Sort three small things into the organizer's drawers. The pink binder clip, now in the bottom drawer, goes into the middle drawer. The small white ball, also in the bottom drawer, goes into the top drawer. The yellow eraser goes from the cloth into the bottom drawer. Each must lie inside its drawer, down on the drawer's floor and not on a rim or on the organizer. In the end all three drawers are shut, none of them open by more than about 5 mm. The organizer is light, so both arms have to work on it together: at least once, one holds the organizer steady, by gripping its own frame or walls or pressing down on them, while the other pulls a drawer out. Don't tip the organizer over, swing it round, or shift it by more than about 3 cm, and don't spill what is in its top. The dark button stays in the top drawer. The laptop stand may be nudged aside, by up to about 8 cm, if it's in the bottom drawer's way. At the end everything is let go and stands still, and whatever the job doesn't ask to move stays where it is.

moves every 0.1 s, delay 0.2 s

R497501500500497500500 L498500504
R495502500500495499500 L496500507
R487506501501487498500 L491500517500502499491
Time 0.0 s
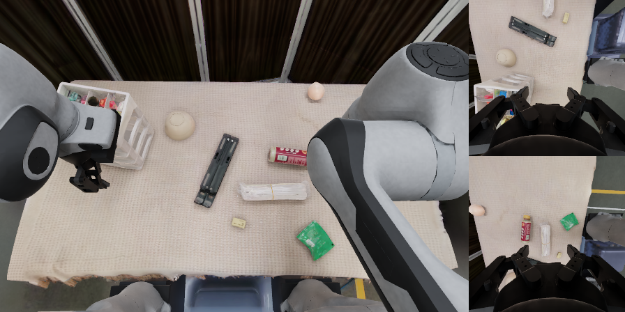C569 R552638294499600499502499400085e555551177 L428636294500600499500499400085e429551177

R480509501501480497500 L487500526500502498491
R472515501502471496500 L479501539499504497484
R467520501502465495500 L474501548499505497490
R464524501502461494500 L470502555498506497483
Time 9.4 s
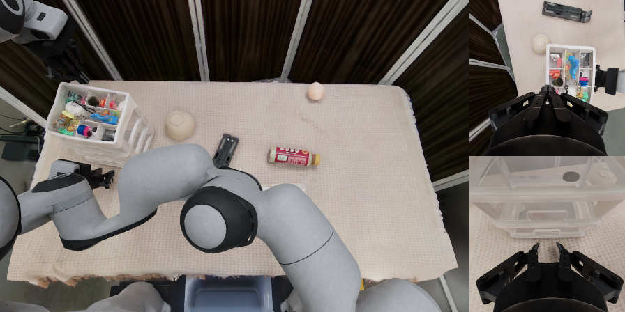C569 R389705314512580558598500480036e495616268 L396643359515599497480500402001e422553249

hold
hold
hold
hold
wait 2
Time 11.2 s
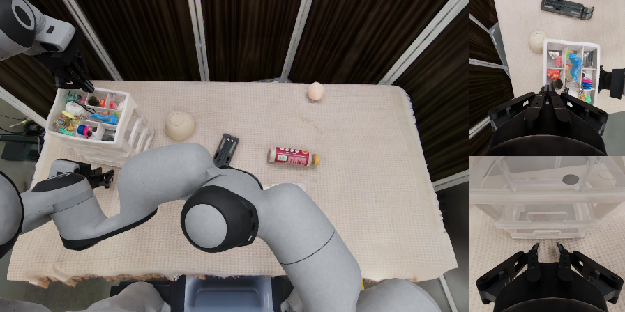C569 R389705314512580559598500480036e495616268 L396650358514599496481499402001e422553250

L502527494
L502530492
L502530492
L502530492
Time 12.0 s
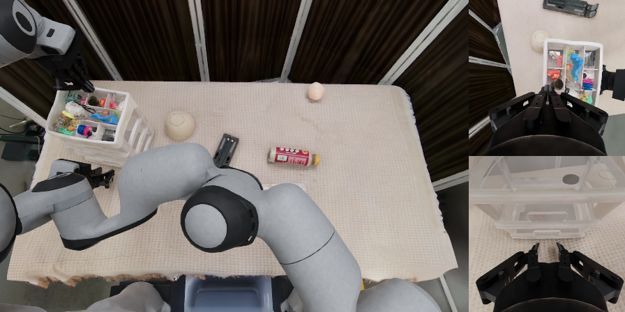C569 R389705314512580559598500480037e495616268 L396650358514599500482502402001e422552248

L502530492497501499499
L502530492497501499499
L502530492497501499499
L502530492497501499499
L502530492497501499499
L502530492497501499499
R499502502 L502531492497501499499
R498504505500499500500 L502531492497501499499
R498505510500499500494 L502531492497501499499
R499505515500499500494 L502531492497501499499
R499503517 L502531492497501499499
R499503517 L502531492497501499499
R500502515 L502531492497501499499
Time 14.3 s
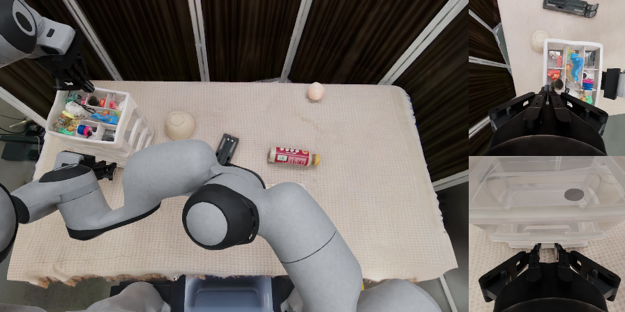C569 R391705321511580559598501480030e496616269 L396650358514599500482502402001e422552248

R499503504 L502531492497501499499
R499503504 L502531492497501499499
R499502503 L502531492497501499499
R499501503500500500531 L502531492497501499499
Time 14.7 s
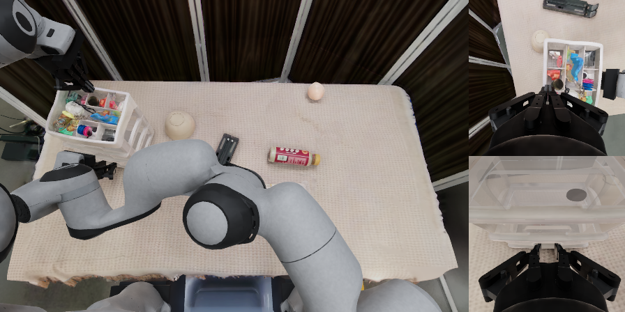C569 R391706321511580559598500482030e497617270 L396650358514599500482502402001e422552248

R499500502500500500531 L502531492497501499499
R499499501500500500528 L502531492497501499499
R500498501501500500519 L502532492497501499499
R501498501501501499512 L502530492497501499499
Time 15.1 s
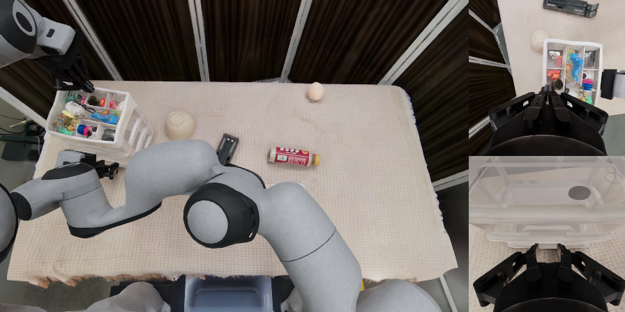C569 R390706322511581558598500482050e497618270 L396650358514599500482502402001e422552248

R500496499501500499508 L502530492497501499499
R500495499501500499508 L502530492497501499499
R500496499501500499508 L502530492497501499499
R500496500501500499508 L502530492497501499499
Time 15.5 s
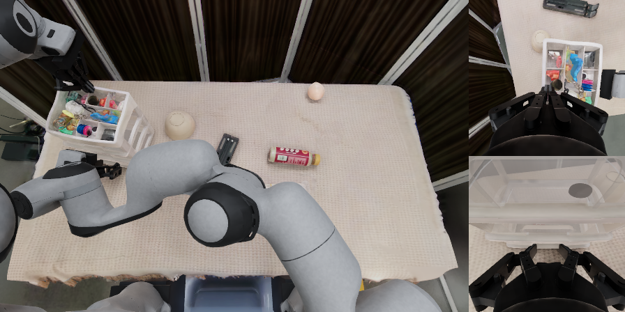C569 R391707322511581558598500481053e497618270 L396650358514599500482502402001e422552248

R500497500501500499508 L502530492497501499499
R500497500501500499508 L502531492497501499499
R500497500501500499508 L502531492497501499499
R500497500501500499508 L502531492497501499499
R500497499501500499508 L502531492497501499499
R501497497501500500508 L502531492497501499499
R501497495501500500508 L502531492497501499499
R502498491501500500508 L502531492497501499499
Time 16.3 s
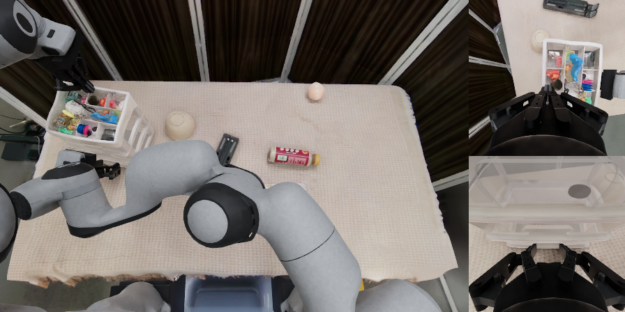C569 R391706322511581558598500481053e496618270 L396650358514599500482502402001e422552248

R503498487501500500508 L502531492497501499499
R503498480501500500508 L502531492497501499499
R503498474501500500508 L502531491497501499499
R502498467501500500508 L502531491497501499499
R501498462501500500508 L502531492497501499499
R501498460501500500508 L502531492497501499499
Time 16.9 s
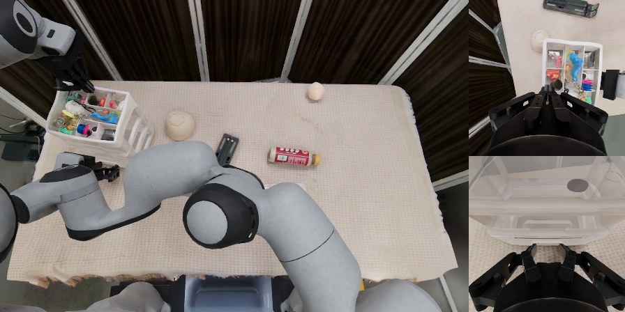C569 R390706318511581558598500481053e496618269 L396650358514599500482502402001e422552248

R501498460501500500508 L502531492497501499499
R502498468500500500508 L502531492497501499499
R503498475500500500508 L502531492497501499499
R503498483500500500508 L502531492497501499499
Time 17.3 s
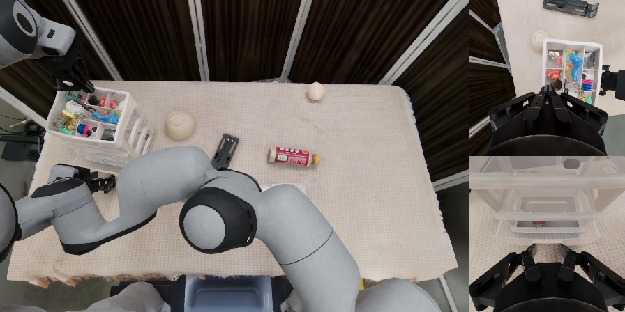C569 R388706309511580559598500481053e495617268 L396650358514599500482502402001e422552248

R504498488500500500508 L502531492497501499499
R503498490500500500508 L502531491497501499499
R503498491500500500508 L502531492497501499499
R502498491500500500508 L502531492497501499499
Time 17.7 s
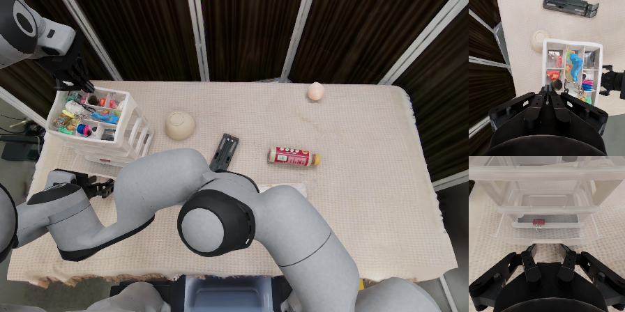C569 R388706307511580559598500481053e494617267 L396650358514599500482502402001e422552248

R502498491500500500508 L502531492497501499499
R501498491500500500496 L502531492497501499499
R501498491 L502531492497501499499
R500498492 L502531492497501499499
R499498492 L502531492497501499499
R500500493 L502531492497501499499
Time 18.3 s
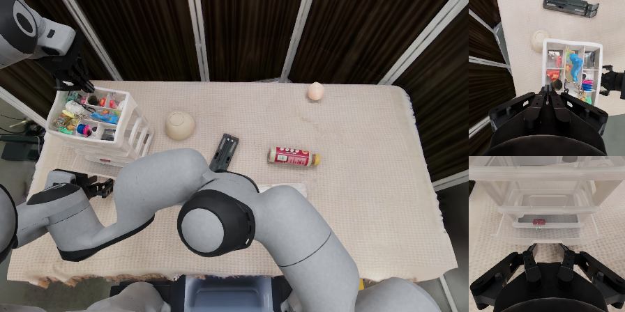C569 R387706307511580559598500482049e494616267 L396650358514599500482502402001e422552248

R501501494 L502531492497501499499
R500500500 L502531492497501499499
L502531492497501499499
L502531492497501499499
R500501498 L502531492497501499499
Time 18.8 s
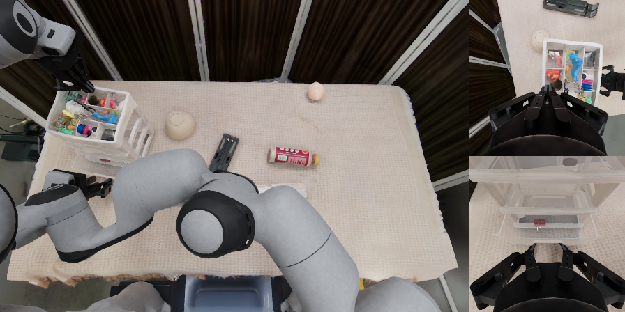C569 R387705307512580559598499482049e494616266 L396650358514599500482502402001e422552248

R500502497 L502531492497501499499
R500502496 L502531492497501499499
R500502496500500500487 L502531492497501499499
R500503496500500500487 L502531491497501499499
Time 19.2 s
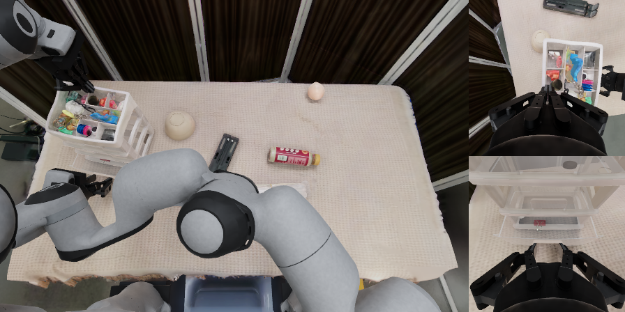C569 R387705308512580559598499482049e494616266 L396650358514599500482502402001e422552248

R500503495500500500490 L502531491497501499499
R500503496 L502531491497501499499
R500501492498501501500 L502531491497501499499
R500498489497502501500 L502531491497501499499
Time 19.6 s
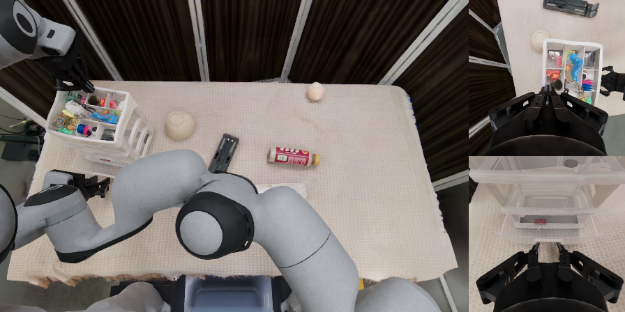C569 R387705307511579560598499482036e493616266 L396650358514599500482503402001e422552248

R500487489495502502500 L502531491497501499499
R500477489493502502500 L502531491497501499499
R502467493491501502500 L502531491497501499499
R505461498490501502500 L502531491497501499499
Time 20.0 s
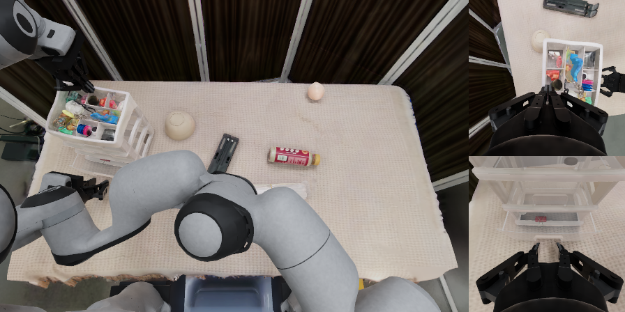C569 R386703304511581557598500482036e493614266 L396650358514599500482503402001e422552248

R509464509492500501500 L502532491497501499499
R513470516494500500500 L502532491497501499499
R516485522496500498500 L502532491497502499499
R517497524497500498500 L502532491497502499499
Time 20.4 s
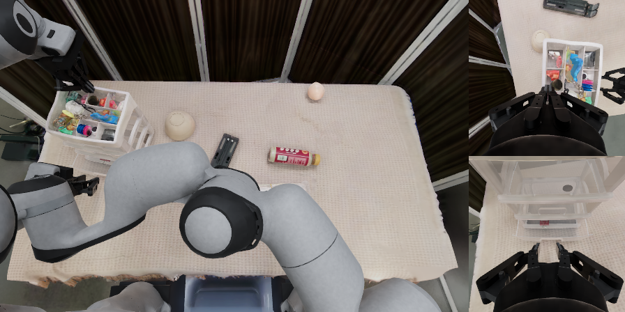C569 R384691306508586551598502481036e496610267 L396650358514599500482503402001e422552248

R515511520497500498500 L502532491497502499499
R511519515497500499500 L502532491497502499499
R506525507 L502532491497502499499
R502529501 L502532491497502499499
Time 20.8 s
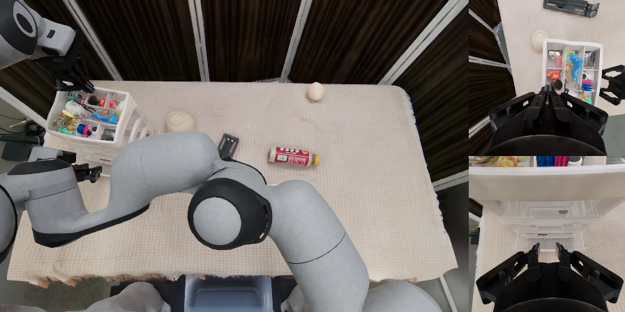C569 R388689313510586550598500480036e498609269 L396650358514599500482503402001e422552248

R499525493 L502532491497501499499
R497519487 L502532491497502499499
R495513479497499501500 L502532491497502499499
R493509473496500501500 L502532491497502499499
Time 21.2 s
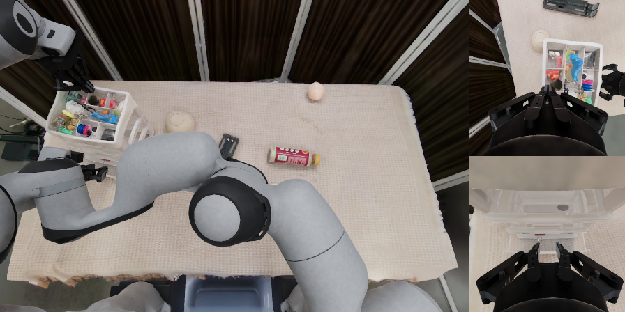C569 R389695312510587549598499481036e498611270 L396650358514599500482503402001e422552248

R493508466495500502500 L502532491497502499499
R495508461493501502500 L502532491497502499499
R496508460492502502500 L502532491497502499499
R498507460492503502500 L502532491497502499499
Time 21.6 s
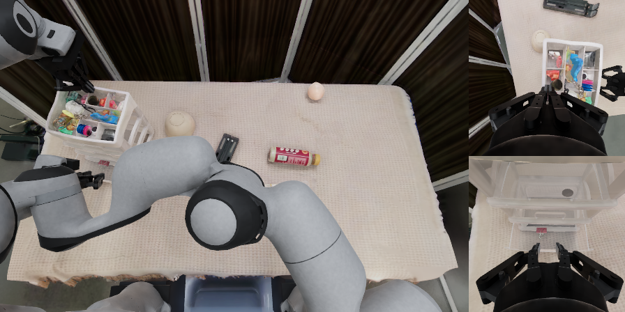C569 R386695305509588547599499483036e497611269 L396650358514599500482503402001e422552248

R500507465493503502500 L502532491497502499499
R501507470495503501500 L502532491497502499499
R503507477496503501500 L502532491497502499499
R504507482497503500500 L502532491497502499499
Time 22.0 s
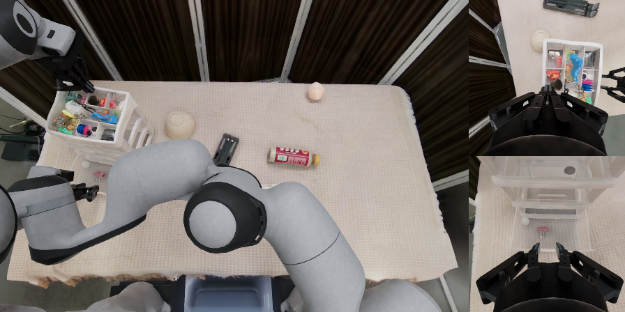C569 R383696296507590542599500484036e496611268 L396650358514599500482503402001e422552248

R505506488497503500500 L502532491497502499499
R506505492498503500500 L502532491497502499499
R507501498499503499500 L502532491497502499499
R508498504500503499500 L502532491497502499499
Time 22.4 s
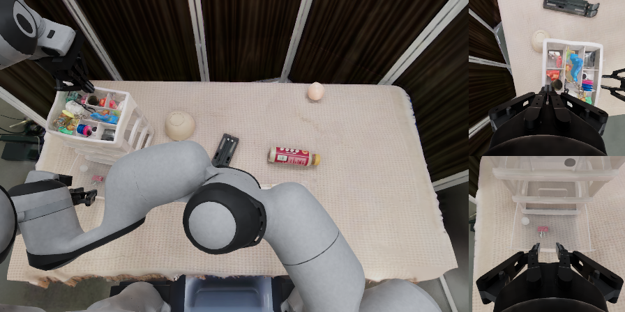C569 R383696294506590542599500484036e496611268 L396650358514599500482503402001e422552248

R510494514503503499500 L502532491497502499499
R512491524506503498500 L502532491497502499499
R513489534510503498500 L502532491497502499499
R513489540513502497500 L502532491497502499499
R513491541514501497500 L502532491497502499499
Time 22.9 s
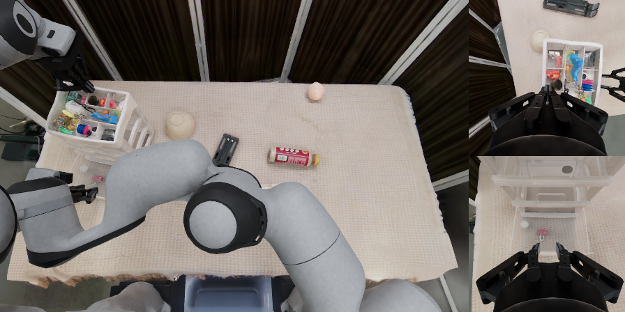C569 R384694299508589545598500482036e496610268 L396650358514599500482503402001e422552248

R513492540514501497500 L502532491497502499499
R512494535511501497500 L502532491497502499499
R511496531508501498500 L502532491497502499499
R509497524505500498500 L502532491497502499499
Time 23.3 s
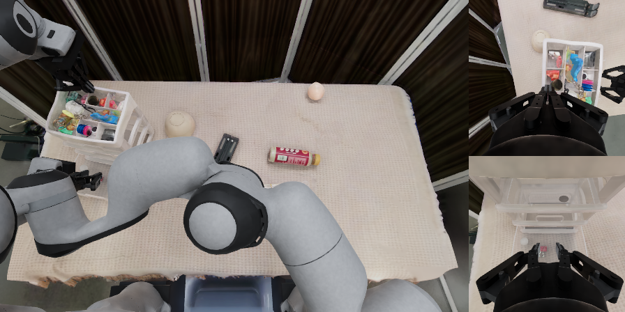C569 R387692310510583555598500481036e497609268 L396650358514599500482503402001e422552248

R507498518503500499500 L502532491497502499499
R505499512 L502532491497502499499
R504500508 L502532491497502499499
R503500505 L502532491497502499499
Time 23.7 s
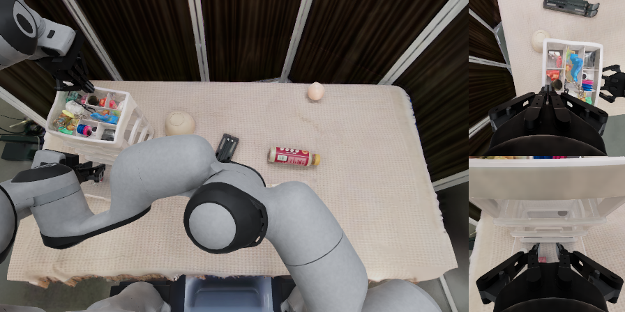C569 R388691315511582557598500480036e497609268 L396650358514599500482503402001e422552248

R503501504 L502532491497502499499
R503501504 L502532491497502499499
R503501504 L502532491497502499499
R503501504 L502532491497502499499
R504502502 L502532491497502499499
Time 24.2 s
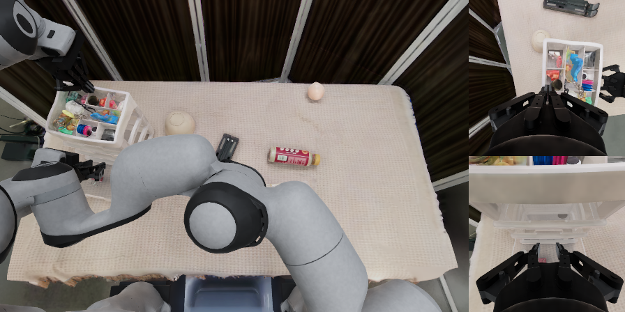C569 R388690316511581558598501480036e497609269 L396650358514599500482503402001e422552248

R503502501 L502532491496502499499
R503503499 L502532491496502499499
R501502498 L502533491496502499499
R500501498 L502533491496502499499
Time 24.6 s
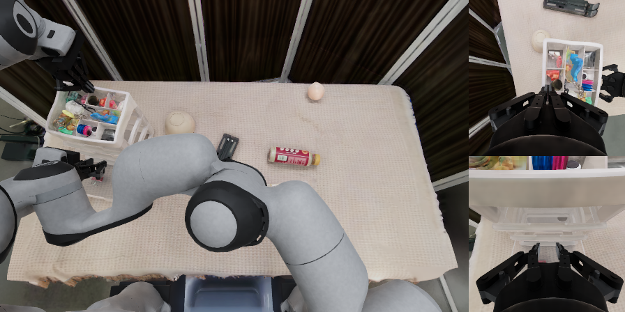C569 R389691317511580558598500481036e498609269 L396650358514599500482503402001e422552248

L502533491496502499499
L502533491496502499499
L502533491496502499499
L502533491496502499499
L502533491496502499499
L502533491496502499499
L502533491496502499499
L502533491496502499499
L502533491496502499499
R500501502 L502533491496502499499
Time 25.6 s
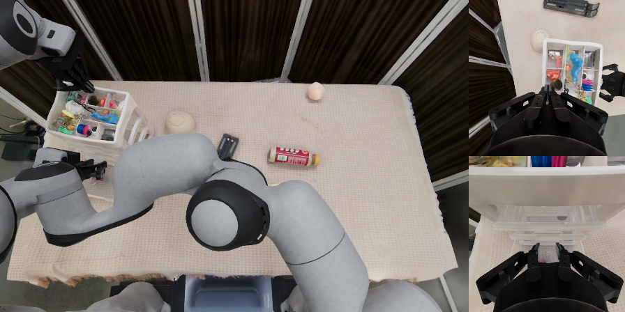C569 R389691317511580558598500481036e498609269 L396650358514599500482503402001e422552248

R500500505 L502533491496502499499
R500500509500500499495 L502533491496502499499
R499500513500500499495 L502533491496502499499
R499500514 L502533491496502499499
R499501514 L502533491496502499499
R500501512 L502533491496502499499
R500501511 L502533491496502499499
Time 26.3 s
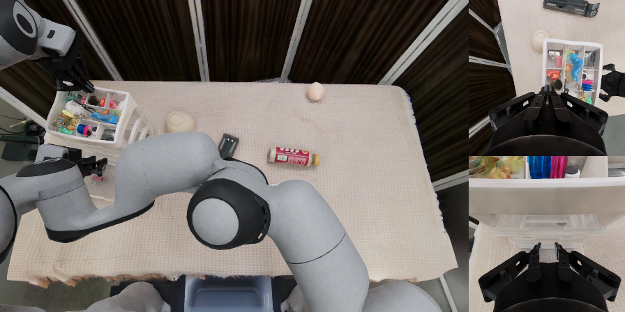C569 R390690320512580559598500480031e498609270 L396650358514599500482503402001e422552248

R500500508 L502533491496502499499
R498500506 L502533491496502499499
R497500504 L502533491496502499499
R497500504 L502533491496502499499
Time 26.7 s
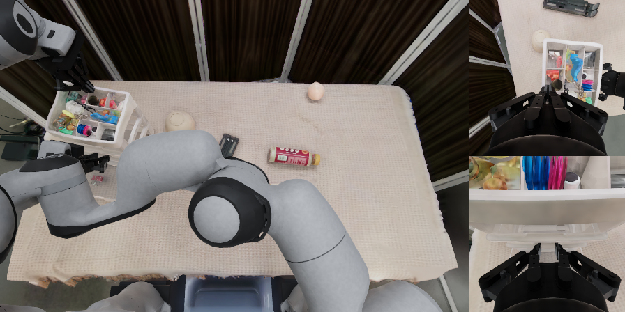C569 R391690322512580558598500480031e499610270 L396650358514599500482503402001e422552248

R497500504 L502533491496502499499
R497500504 L502534491496502499499
R497500504 L502534491496502499499
R497500504 L502534491496502499499
R497500504 L502534491496502499499
R498499504 L502534491496502499499
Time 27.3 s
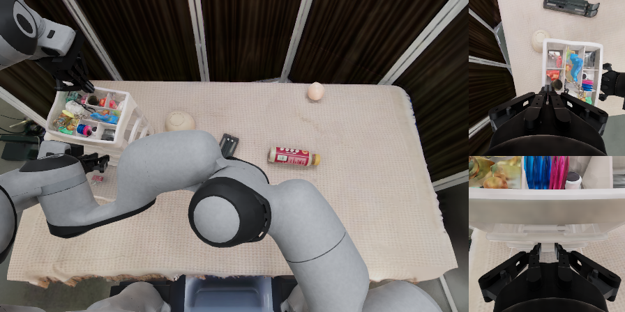C569 R391690322512580558598499481031e499610270 L396650358514599500482503402001e422552248

R498499504 L502534490496502499499
R498499503 L502534490496502499499
R498498503501500501531 L502534490496502499499
R498498503501500501531 L502534490496502499499
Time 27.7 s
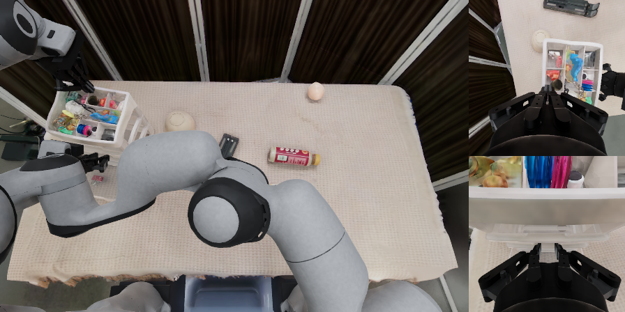C569 R391691322512581558598499481031e498610270 L396650358514599500482503402001e422552248

R500498503501500500528 L502533491496502499499
R501498502501500500519 L502534490496502499499
R502497502501500499512 L502534490496502499499
R501495500501500500508 L502534490496502498499
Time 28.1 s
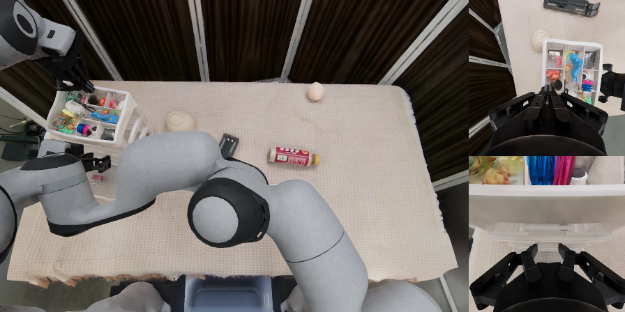C569 R390692323511581558598500481054e498611270 L396650358514599501482503402001e422552248

R501494500501500500508 L502534490496502498499
R501494500501500500508 L502534490496502498499
R501494500501500500508 L502534489496502498499
R501494500501500500508 L502534489496502498499
R501494500501500500508 L502534489496502498499
R501494500501500500508 L502534489496502498499
R501494500501500500508 L502534489496502498499
R501494499501500500508 L502534489496502498499
R502494497501500500508 L502534489496502498499
R502494495501500500508 L502535489496502498499
R503494491501500500508 L502535489496502498499
R504494487501500500508 L502535489496502498499
R504494480501500500508 L502535489496502498499
R504495474501500500508 L502535489496502498499
R502497466501500500508 L502535489496502498499
R501498458501501500509 L502534489496502498499
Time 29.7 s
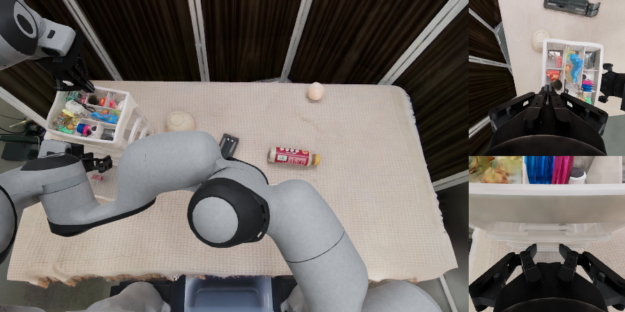C569 R390691322511581558598500481053e498610270 L396650358514599501482503402001e422552248

R500498454501501499509 L502534489496502498499
R500497453501501499508 L502534489496502498499
R501497458500501499508 L502534489496502498499
R502497465500501500508 L502534489496502498499
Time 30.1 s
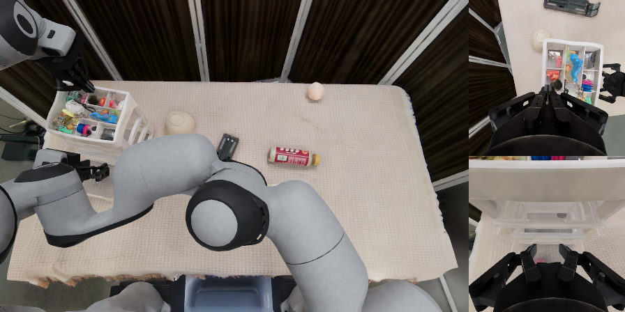C569 R388691313511580559598500481053e497609269 L396650358514599501482503402001e422552248

R503498474499501500508 L502534489496502498499
R504497481499501500508 L502534489496502498499
R504497484499501500508 L502534489496502498499
R503497485499501500508 L502534489496502498499
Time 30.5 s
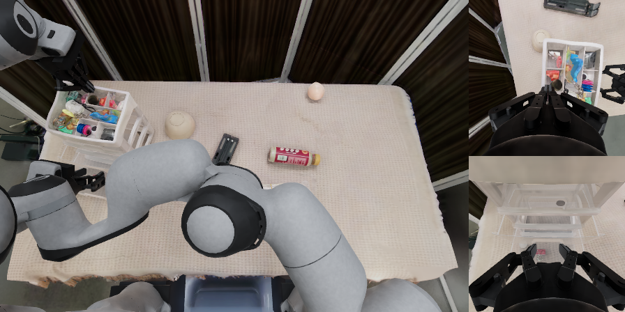C569 R387691309511580559598500481053e496609267 L396650358514599501482503402001e422552248

R503497485499501500508 L502534489496502498499
R502497486499501500508 L502534489496502498499
R502497486499501500508 L502534489496502498499
R501497486499501500508 L502534489496502498499
R500497486499501500496 L502534489496502498499
R499497486 L502534489496502498499
R499497486 L502534489496502498499
R499498486 L502534489496502498499
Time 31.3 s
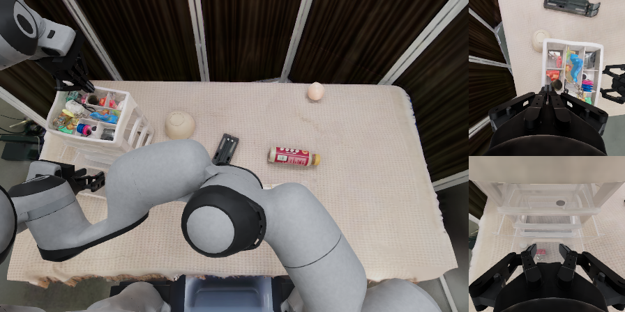C569 R387691309511580559598500481049e496609267 L396650358514599501482503402001e422552248

R501500487 L502534489496502498499
R501500488 L502534489496502498499
R501500488 L502534489496502498499
R501500490 L502534489496502498499
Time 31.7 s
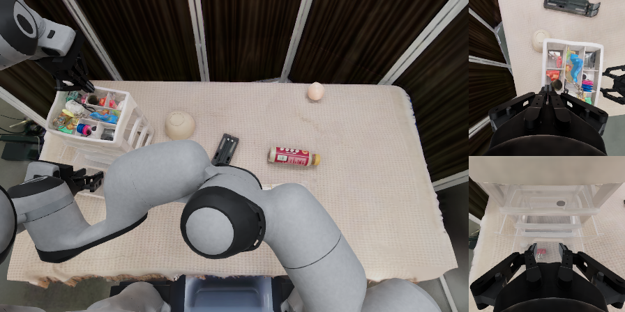C569 R387690308511580559598500482049e495609267 L396650358514599501482503402001e422552248

R502500494 L502534490496502498499
R503500497 L502534490496502498499
R503501500 L502534490496502498499
R503501501 L502534490496502498499
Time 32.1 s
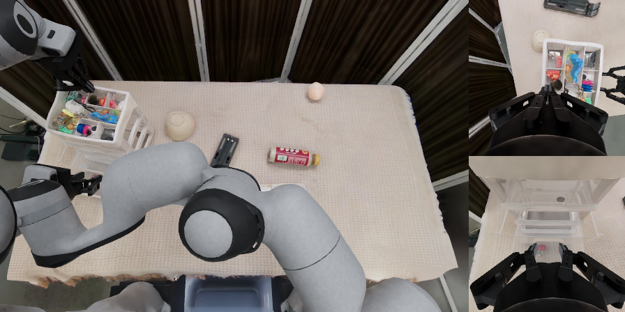C569 R386690305511580558598500481049e495608266 L396650358514599501482503402001e422552248

R503501501 L502534490496502498499
R503502501 L502534490496502498499
R503502501 L502534490496502498499
R503502501 L502533490496502498499
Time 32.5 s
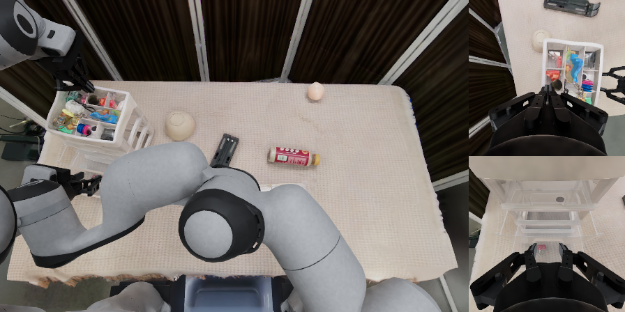C569 R386690305511580558598500481049e495608266 L396650358514599501482503402001e422552248

R503501501 L502533490496502498499
L502533490496502498499
L502533490496502498499
L502534490496502499499
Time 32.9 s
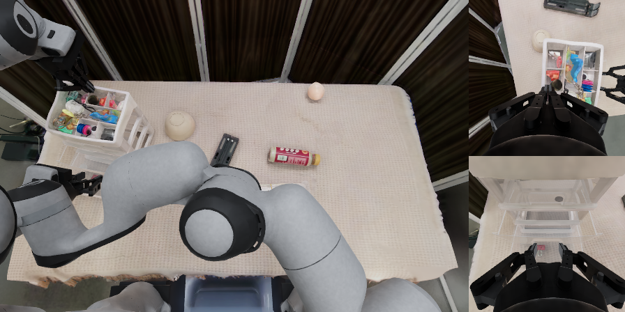C569 R387690305512580558598500480049e495608266 L396650358514599501482503402001e422552248

R501501500500500500487 L502534490496502499499
R501501500500500500487 L502534490496502499499
R500502499500500500490 L502534490496502499499
R498502499 L502534490496502499499
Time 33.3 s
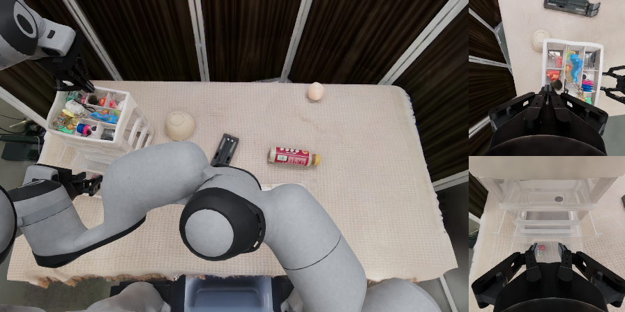C569 R387691305512580558598500480037e495608266 L396650358514599501482503402001e422552248

R495504495 L502534490496502499499
R492506492 L502534490496502499499
R485510490498501501500 L502534490496502499499
R479513489496501501500 L502534490496502499499
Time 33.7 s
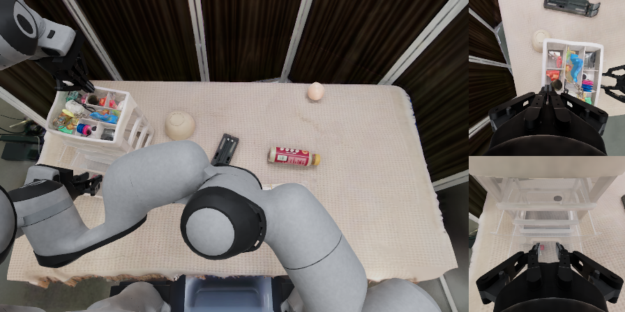C569 R387691305512580558598500481036e495608266 L396650358514599501482503402001e422552248

R476519494495501501507 L502534490496502499499
R475523499494501501507 L502534490496502499499
R479528507496500500512 L502534489496502499499
R484531512497499499507 L502534489496502499499
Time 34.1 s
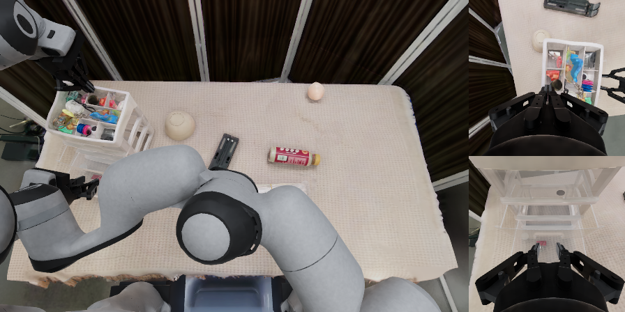C569 R384692302511582557598501479043e493610264 L396650358514599501482503402001e422552248

R487532514500499499506 L502534489496502499499
R489530514502498499500 L502534490496502499499
R488525513503497499500 L502534490496502499499
R488521511504497499500 L502534490496502499499
